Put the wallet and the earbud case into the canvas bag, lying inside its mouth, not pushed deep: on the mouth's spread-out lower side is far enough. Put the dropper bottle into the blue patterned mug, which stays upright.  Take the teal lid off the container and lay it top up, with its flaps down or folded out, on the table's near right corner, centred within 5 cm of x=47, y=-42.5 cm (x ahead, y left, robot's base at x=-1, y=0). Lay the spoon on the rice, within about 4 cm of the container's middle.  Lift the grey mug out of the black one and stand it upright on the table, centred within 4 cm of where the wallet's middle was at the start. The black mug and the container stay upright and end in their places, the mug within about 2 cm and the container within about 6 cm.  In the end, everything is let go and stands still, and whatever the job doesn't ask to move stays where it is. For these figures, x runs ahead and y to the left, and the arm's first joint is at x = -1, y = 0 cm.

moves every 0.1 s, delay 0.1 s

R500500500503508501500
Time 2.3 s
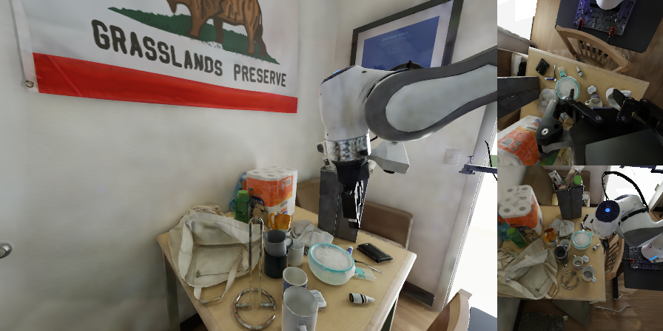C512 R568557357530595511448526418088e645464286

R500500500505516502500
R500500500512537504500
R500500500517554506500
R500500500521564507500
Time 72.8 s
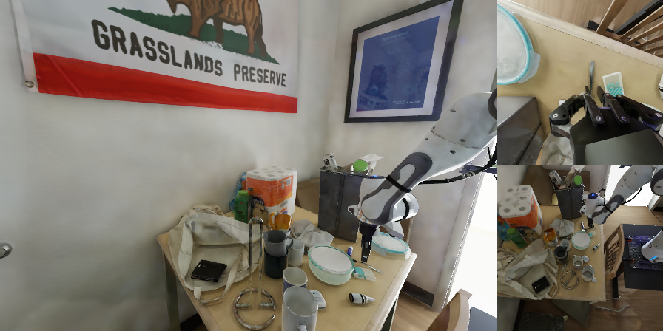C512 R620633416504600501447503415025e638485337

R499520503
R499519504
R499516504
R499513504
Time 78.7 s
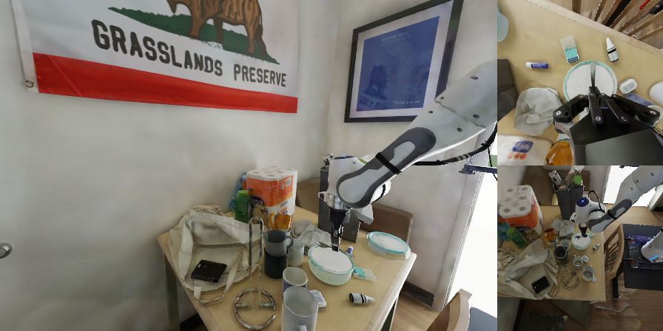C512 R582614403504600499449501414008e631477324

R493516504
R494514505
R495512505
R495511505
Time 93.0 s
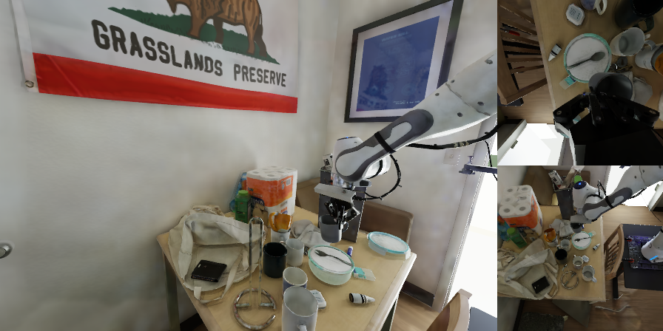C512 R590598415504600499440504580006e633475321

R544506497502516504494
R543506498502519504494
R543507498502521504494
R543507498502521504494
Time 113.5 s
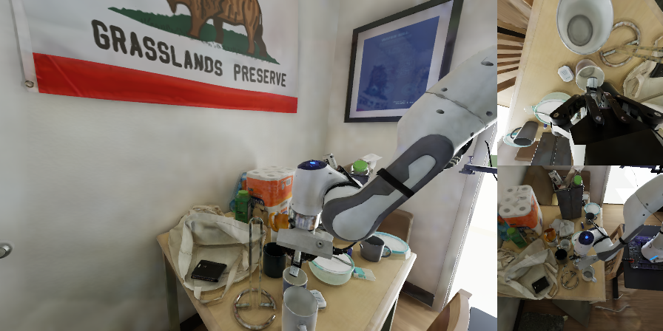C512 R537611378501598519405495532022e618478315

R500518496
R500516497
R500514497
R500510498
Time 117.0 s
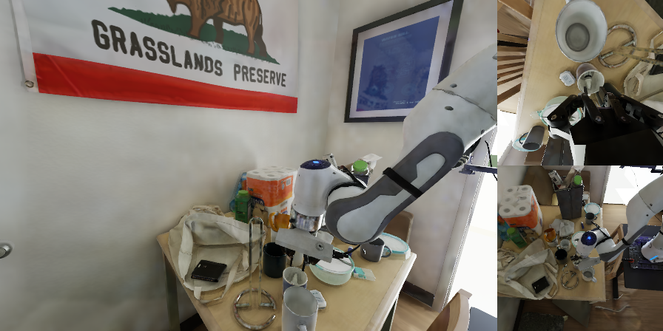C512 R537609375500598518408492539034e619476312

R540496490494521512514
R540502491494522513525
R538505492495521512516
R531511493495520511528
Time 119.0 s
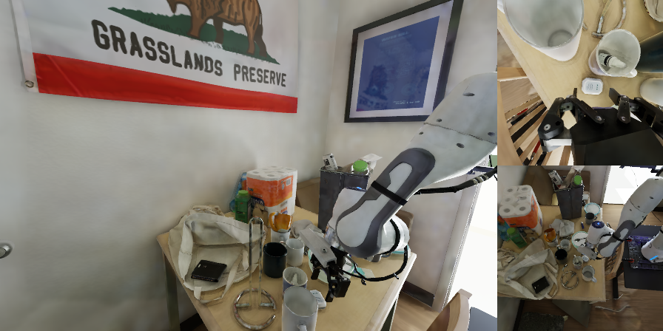C512 R555629372479598500477495597076e622479320

R498507506502504502500
R499504507502504502500
R499502506502503502500
R499500506502503502500
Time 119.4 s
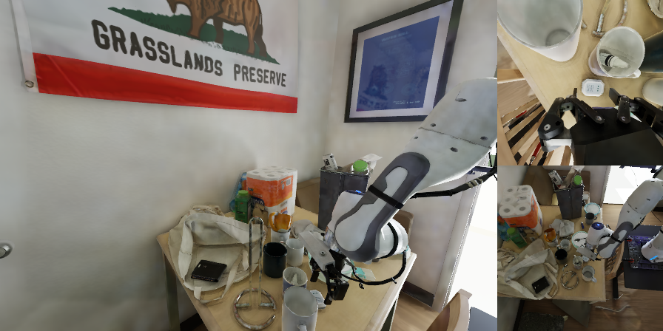C512 R555631372479598500478495597076e620480322

R499499506502503502500
R500499505502503502500
R500500504501503502500
R501500502
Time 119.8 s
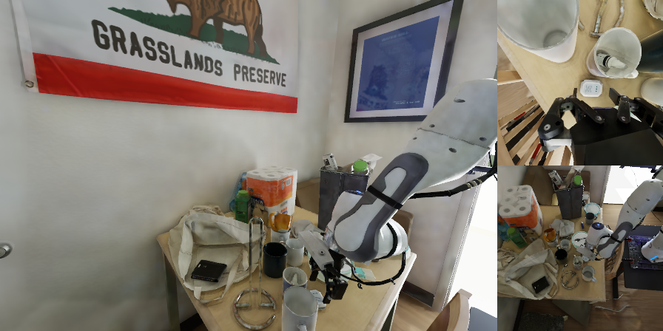C512 R554631373478598502480494598076e620480322

R502500501
R502500500
R502500499
R501500498
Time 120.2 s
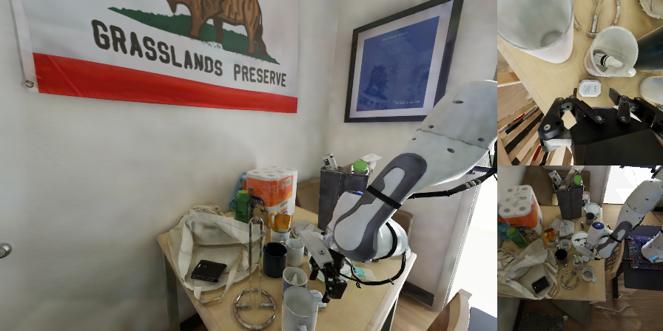C512 R554631374477597502482494598076e621481323

R501500498
R502500499
R502500499
hold
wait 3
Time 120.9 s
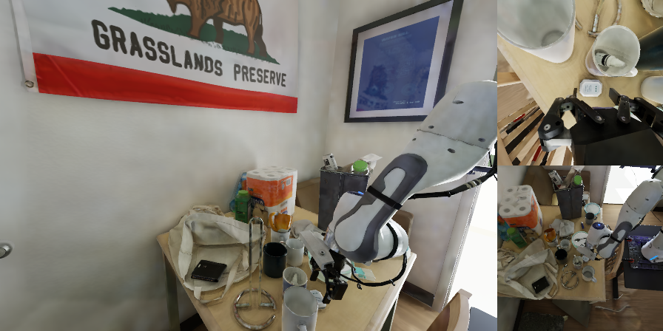C512 R555631373477597502482494598076e621481323

hold
R500504501
R499509501
R498514501
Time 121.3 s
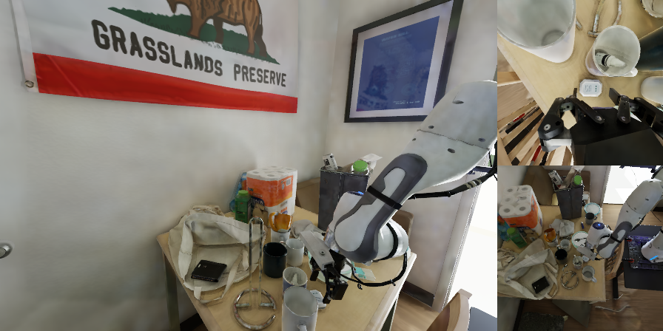C512 R555632373477597502481493598076e620481323

R497518501
R495519501
R493519502
R492517503
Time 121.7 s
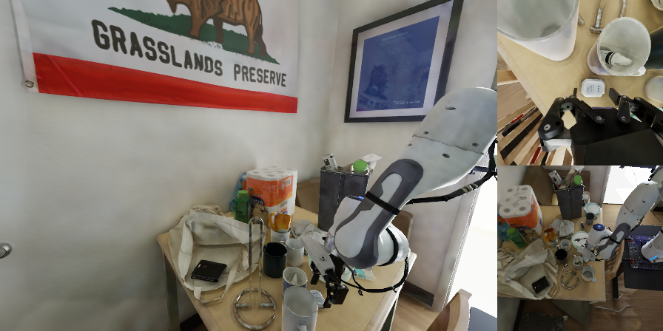C512 R555635373478597502481493598076e619483325

R491515505
R491512505
R492509505
R493507505
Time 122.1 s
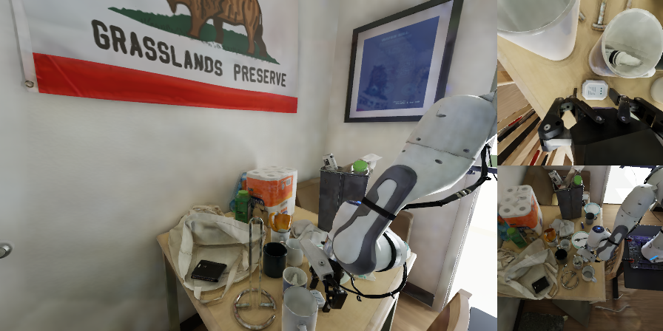C512 R555639373478597502481493598076e618485327

R493505504
R494504504500501501460
R494503504500501501460
R494503504500501501460
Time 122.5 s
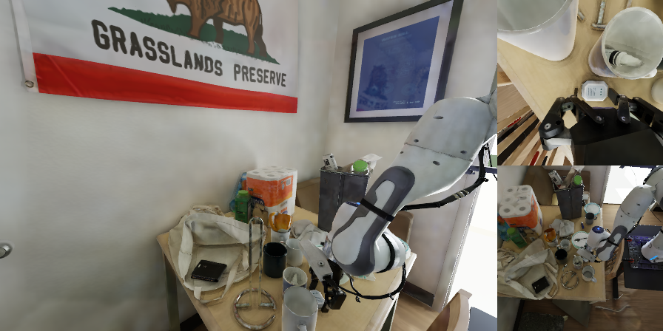C512 R554639373477597503481493598068e617486327

R495504503499500500460
R497504502499500500460
R498504501499500500460
R500504499499500500460
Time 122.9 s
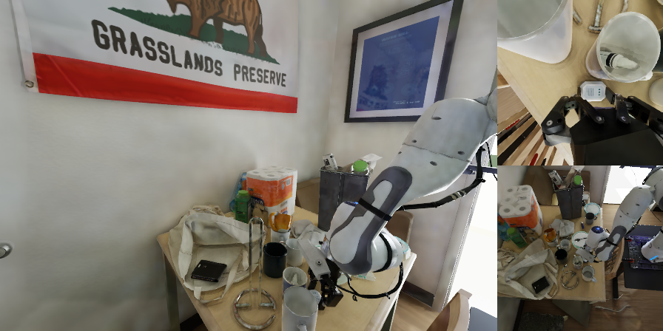C512 R553639374477597503482492598060e617486328

R501504498
R501504498
R501504498
R501504498
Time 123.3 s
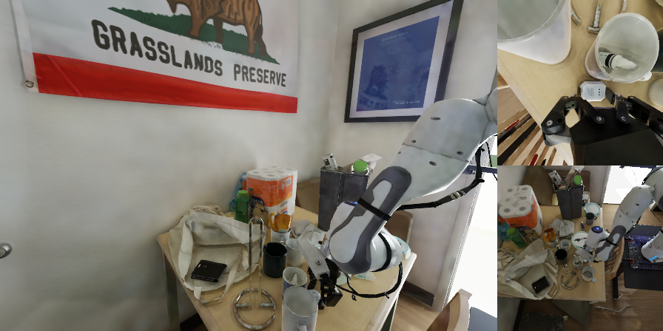C512 R553639374476597503482493598060e617486328

R503494498
R506484497
R509470497
R512456496
R512458496
R513464494
R513475492
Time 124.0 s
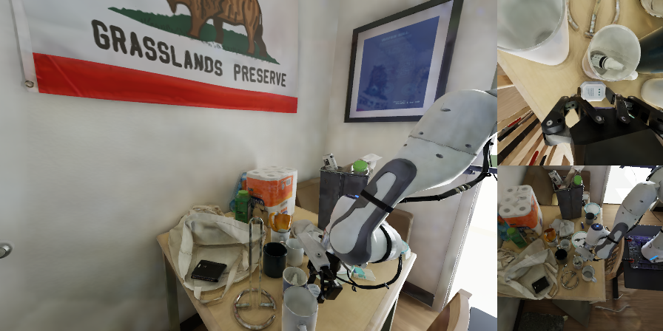C512 R552633375475597503482493598060e619483326

R512483491
R511487492
R510488493
R508487495
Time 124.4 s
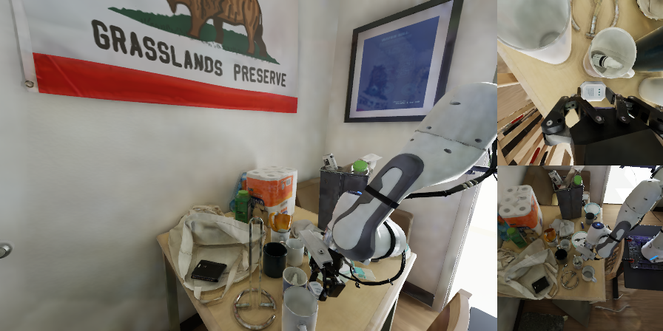C512 R554632375476597502482493598060e621481324

R505488497
R502491498
R499495499
hold
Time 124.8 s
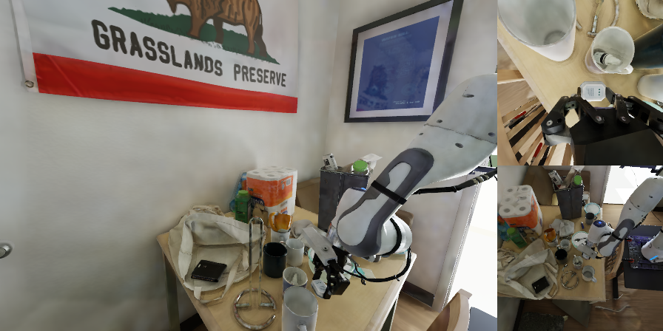C512 R556628373477597502481493598060e623479321

R498502501
R499503501
R499503502
R499503502
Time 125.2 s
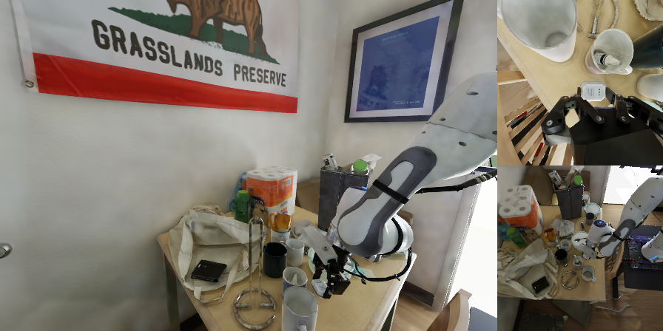C512 R556628373477597502482493598060e623478320

R499503502
R498503502
R498503501
R498503502
R498502502
R498501502
R497500503
R498500503
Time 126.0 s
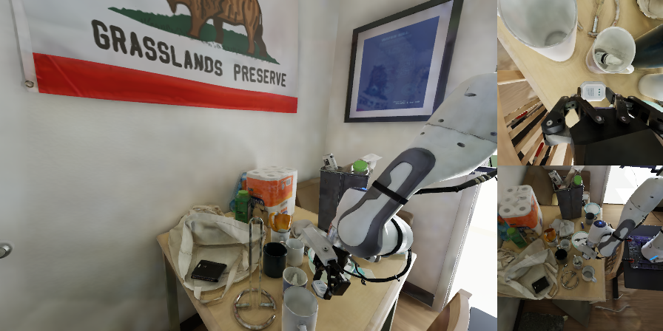C512 R556628373477597502482494598060e623478320

R498500502
hold
hold
hold
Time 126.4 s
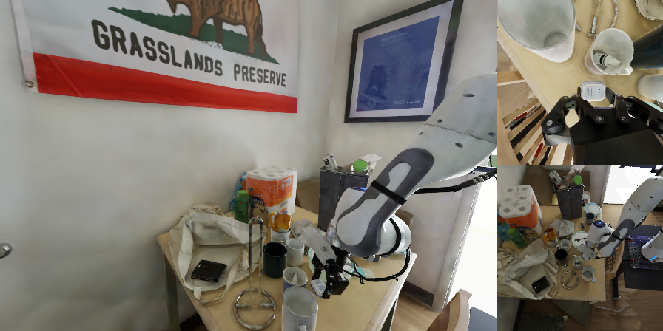C512 R556628373477597502482494598060e623479321

hold
R496482515501495502490
R492464530502490504490
R487452540502486505490
R484444542501484506490
R481452533501485504490
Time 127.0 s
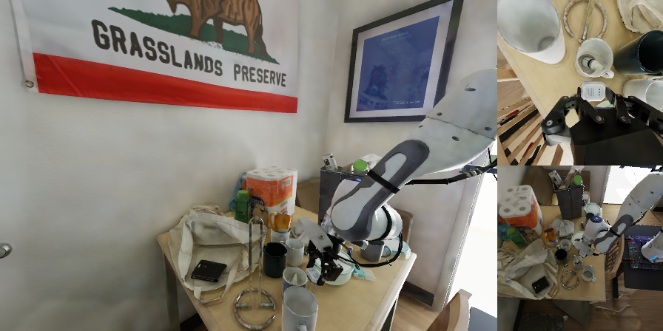C512 R552621382473596503475491596060e625478321

R478463523501486503490
R471476516501487502490
R464486513500487502490
R458493514500488502490
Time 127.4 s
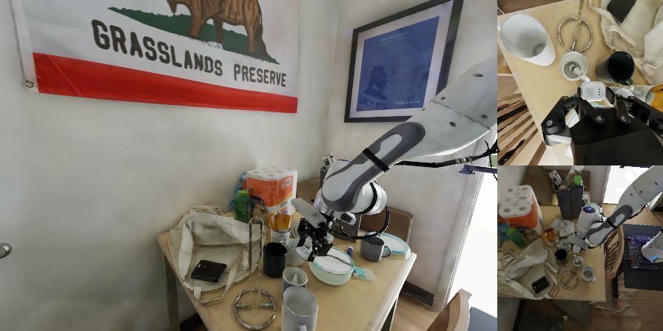C512 R547610391470595502466487593060e627477321

R454498516500488503490
R452502518501488503490
R451503518501488503490
R451503518501487503490
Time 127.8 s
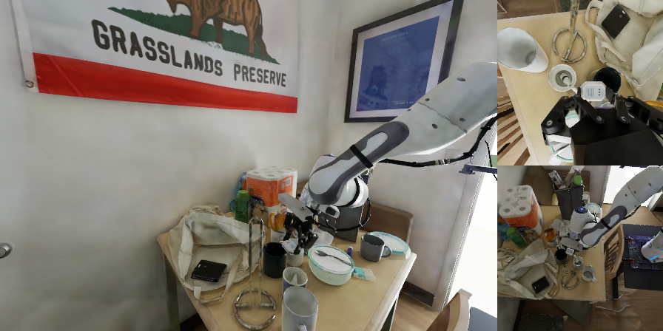C512 R534607396467594501457484589060e623481326

R450503518501486503490
R450504518501485503490
R449505518502485503490
R449507518502484504490
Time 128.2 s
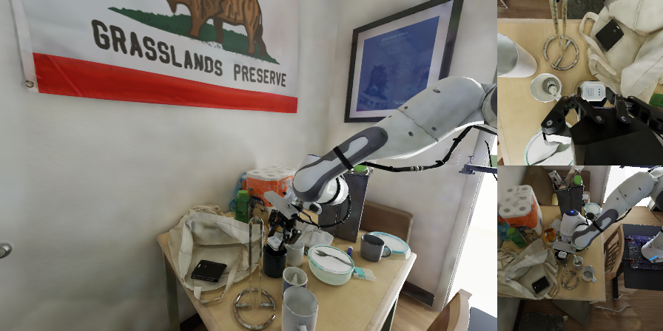C512 R520607401464593499447481583060e618488331

R448509517502484504490
R448513516502483505490
R448515516503483506490
R447517515503481508490
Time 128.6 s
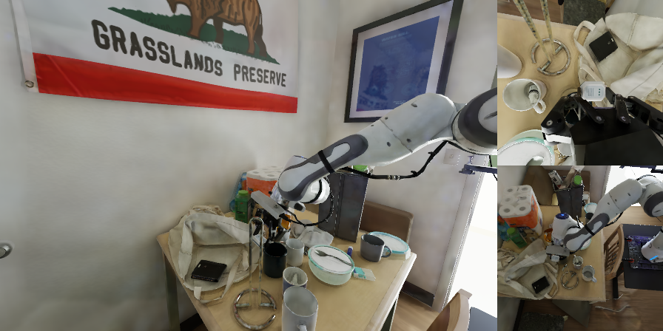C512 R507609406461592497437476574060e612498337

R447518515504480508490
R447518515504479509490
R447518515505478510490
R449521514505479510490
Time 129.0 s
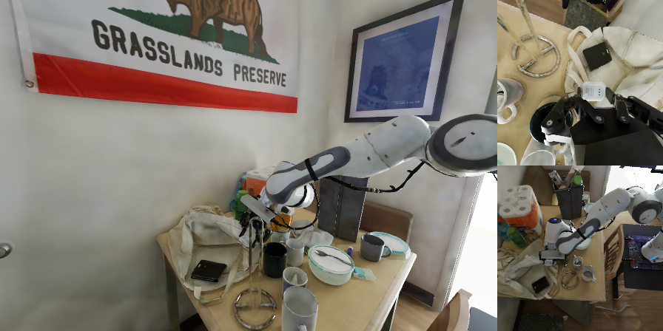C512 R494613410455589494427468560060e607511343

R452524513505480510490
R463520509503485507490
R469523506503489506490
R475522504502491505490
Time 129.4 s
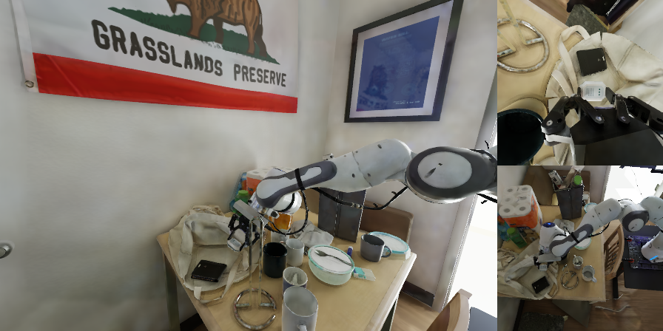C512 R483619413450586490421460546060e602527346

R478520501502493504490
R482518499501494503490
R485516498500496502490
R488514497500496502490
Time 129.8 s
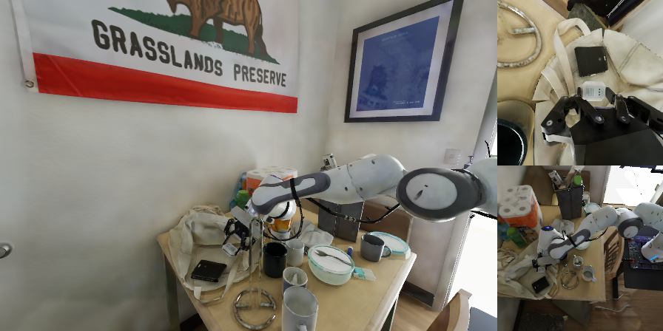C512 R478625414448585490420457542060e599537346

R490511497500497501490
R491510496500497501490
R492509496500497501490
R492509495500497501490
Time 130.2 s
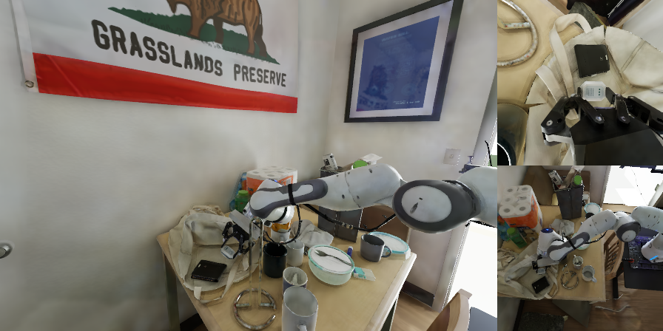C512 R477628415448585489420456542060e597543345

R493510495500497501490
R494508495500497501490
R495505495500497500514
R496502494500497500514
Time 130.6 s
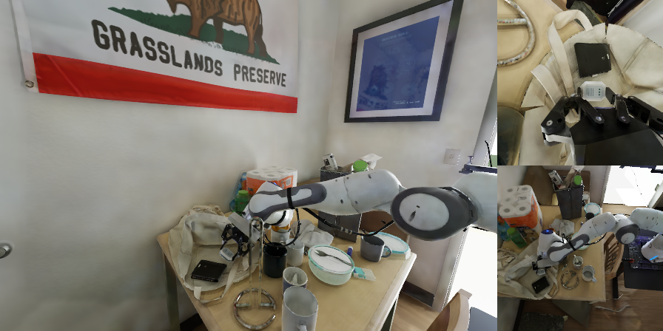C512 R476631415447584489421456542060e597547345

R496501494500497500514
R496500494500497500508
R497501494500497500500
R497502495
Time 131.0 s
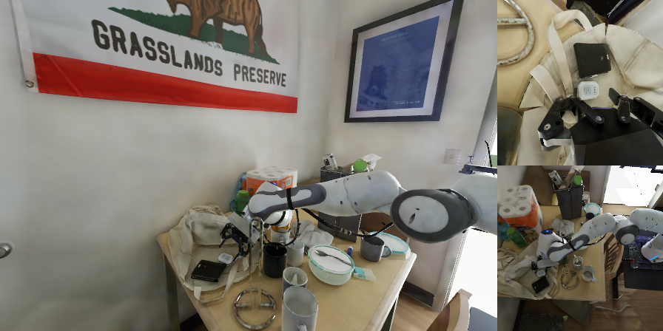C512 R475631414447584489420456541075e596548344

R499503496
R500502498
hold
hold
